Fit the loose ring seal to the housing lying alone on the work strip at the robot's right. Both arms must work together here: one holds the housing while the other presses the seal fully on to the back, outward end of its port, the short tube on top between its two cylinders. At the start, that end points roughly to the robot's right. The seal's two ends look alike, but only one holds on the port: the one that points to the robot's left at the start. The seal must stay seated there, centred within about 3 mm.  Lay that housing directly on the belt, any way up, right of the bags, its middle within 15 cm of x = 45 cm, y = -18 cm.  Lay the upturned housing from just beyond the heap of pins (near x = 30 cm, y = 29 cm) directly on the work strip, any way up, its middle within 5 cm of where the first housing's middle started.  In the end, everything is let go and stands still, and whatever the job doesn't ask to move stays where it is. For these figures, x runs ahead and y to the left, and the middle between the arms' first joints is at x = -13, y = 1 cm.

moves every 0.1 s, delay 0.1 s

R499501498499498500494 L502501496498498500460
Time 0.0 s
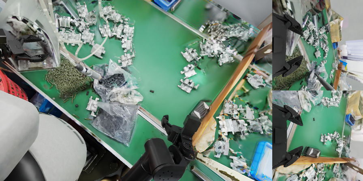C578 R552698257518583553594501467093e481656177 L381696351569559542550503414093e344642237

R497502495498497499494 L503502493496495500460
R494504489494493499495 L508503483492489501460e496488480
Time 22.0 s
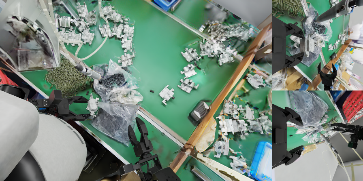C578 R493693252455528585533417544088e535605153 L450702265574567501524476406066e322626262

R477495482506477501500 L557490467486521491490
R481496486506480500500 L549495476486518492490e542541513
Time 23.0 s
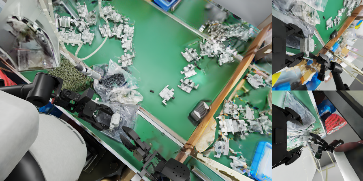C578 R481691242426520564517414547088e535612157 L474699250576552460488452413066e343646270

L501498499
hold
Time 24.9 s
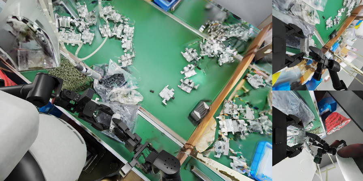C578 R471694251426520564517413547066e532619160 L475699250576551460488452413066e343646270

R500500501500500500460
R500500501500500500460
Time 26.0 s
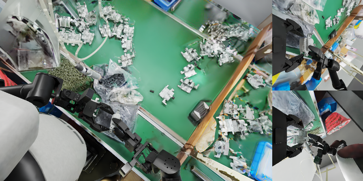C578 R471694251426521564517414547066e532619160 L475698249576551460487451414083e343646270

L500502502
L500501502
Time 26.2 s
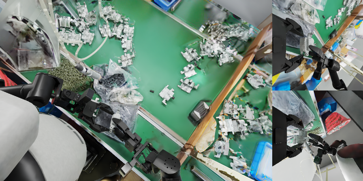C578 R471694251426520564517414547066e532619160 L475698249576551460487451414084e343646270

L500501502
L500501502
hold
R502500500
R505501499 L499500500
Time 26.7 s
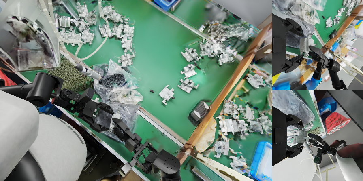C578 R471694251426520564517414547066e532619160 L475698250576551460487451414084e343647270

R515503495499501498490 L496498502
R523505491497502495490 L492496503
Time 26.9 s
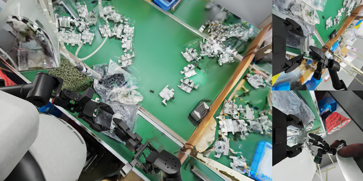C578 R473694251426521565517413547066e533618160 L475698250576551460488451414084e343646270

R531509484492505488490 L484494503
R534510478488507482490 L479492502
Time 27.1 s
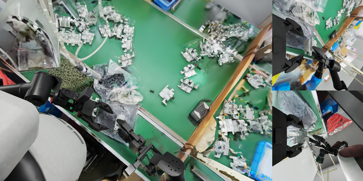C578 R478696250429527566513414549066e534614158 L473697251576551460488451413084e341645271

R531510470485508478490 L476493500
R527510468483508476490 L476495498
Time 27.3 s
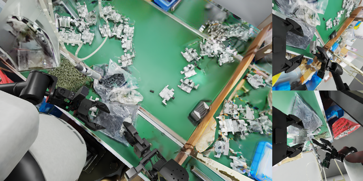C578 R489699245443548567500419558066e537600154 L468695251576551461488452413084e336641271

R523509466482508476490 L481497497
R523509466482509476490 L487498497
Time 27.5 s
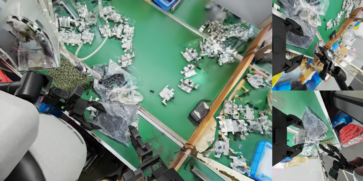C578 R496701239459566563490428568066e539587153 L464695251576552461488452413084e333638272

R523509466482509476490 L494498498
R522509466482509475490 L497499498
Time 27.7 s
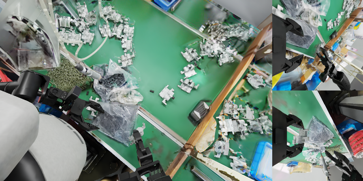C578 R503704232478580556482440578066e539580153 L463695251576552461488451413084e332637272

R523509468482510475490 L499498498
R522509468483510476490 L499499498
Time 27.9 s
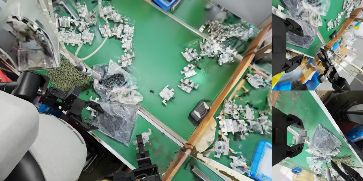C578 R508705228494587549478451584066e539579153 L463695251576552461488451413084e331637272

R522510469483510476490 L499499498
R523512469483511476490 L499499498
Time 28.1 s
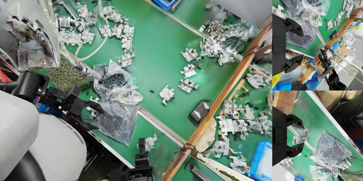C578 R515707222515591538476466591066e538586151 L463695251576551461488451413084e331637272

R524514471484510477490
R526515471485510477490
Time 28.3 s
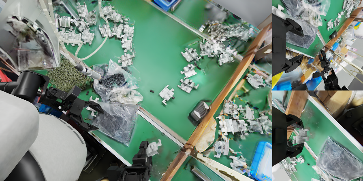C578 R522709214538590522479486597066e533600149 L462695251576551460488451413084e331637272

R524520476489507482490
R520525480492505488490
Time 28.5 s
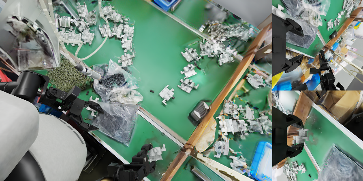C578 R527713209551585512483496599066e529609148 L462695251576551460488451414084e331637272

R517528485495503493490
R513529491498501497490e487517498
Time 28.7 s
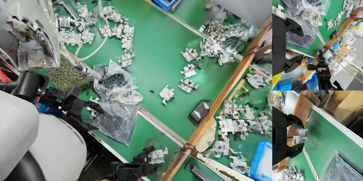C578 R529717207555583508485500599066e527613148 L462695251576551460488451414084e331637272

R509524494e489512497
R505518493
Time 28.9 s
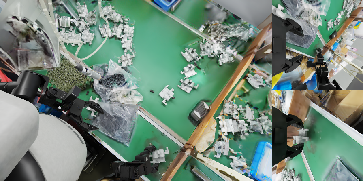C578 R532723206556582507485501599066e524617147 L462695251576551460488451414084e331637272

R502511496
R501507497
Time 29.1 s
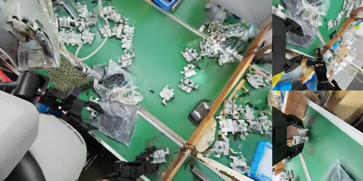C578 R532726205556582507485501599066e523618147 L462695251576551460488451414084e331637272

R500503498
R501501498
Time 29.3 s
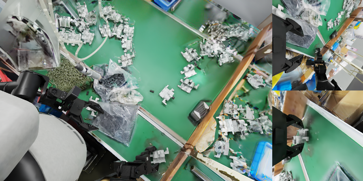C578 R532726205556582507485501599066e523618147 L462695251576551460488451414084e331637272

hold
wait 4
R500500499500500500520
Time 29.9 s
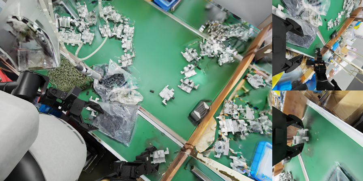C578 R532727205557582507486501599066e523618147 L462695251576551460488451414084e331637272

R500500499500500500520
R500500499500500500517
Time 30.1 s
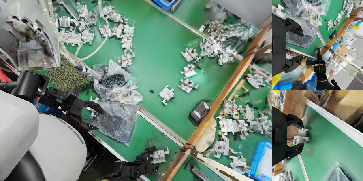C578 R532727205557582507486501599071e523618147 L462695251576551460488451414084e331637272

R500500499500500500508
hold
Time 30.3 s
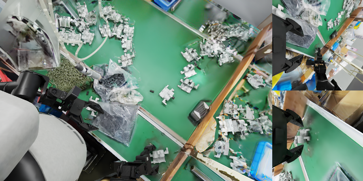C578 R532727205557582507486501599084e523618147 L462695251576551460488451414084e331637272

hold
hold
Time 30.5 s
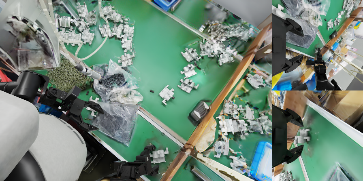C578 R532726205557582507486501599084e523618147 L462695251576551460488451414084e331637272

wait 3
R499498500
R499495500
R496485500
R494476499
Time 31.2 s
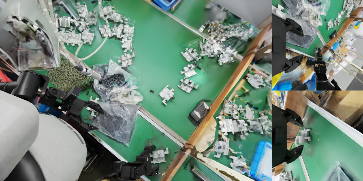C578 R532724204557582507486502599084e524616147 L462695251576551460488451414084e331637272

R491470499
R491467499
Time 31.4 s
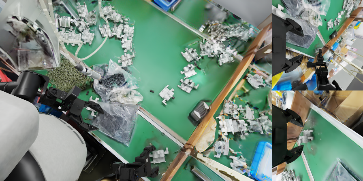C578 R531718204557582507486502599084e525613146 L462695251576551460488451414084e331637272

R493476500
R495485500
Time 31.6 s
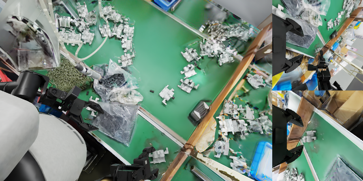C578 R530713204557582507486501599084e527611146 L462695251576551460488451414084e331637272

R497493500
R498498500
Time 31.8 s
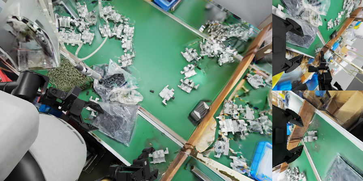C578 R529711204557582507486501599084e527609146 L462695251576551460488451414084e331637272

hold
hold
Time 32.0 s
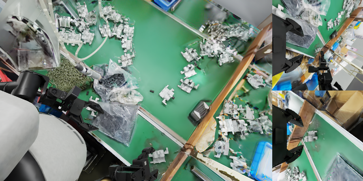C578 R529710204557582507486501599084e527609146 L462695251576551460488451414084e331637272

hold
hold
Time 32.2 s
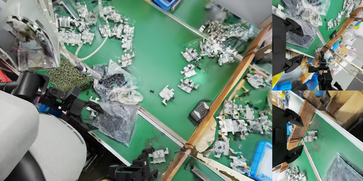C578 R529710204557582507486501599084e527609146 L462695251576551460488451414084e331637272

hold
hold
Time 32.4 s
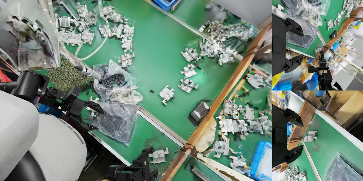C578 R529710204557582507486501599084e527609146 L462695251576551460488451414084e331637272

hold
hold
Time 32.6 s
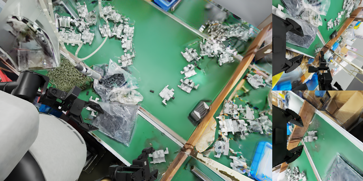C578 R529710204557582507486501599084e527609146 L462695250576551460488451414084e331637272

hold
hold
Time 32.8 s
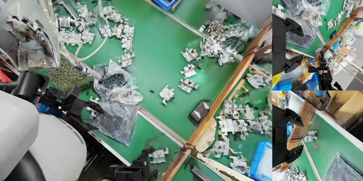C578 R529710204557582507486501599084e527609146 L462695250576551460488451414084e331637272

hold
hold
